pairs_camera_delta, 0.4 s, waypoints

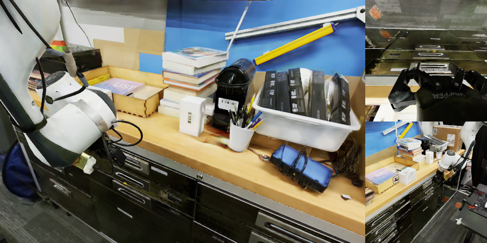R -237 136 707, 15 67 73, -87 -26 42, 88. Camera 730, 4 -88 -47

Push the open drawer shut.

done
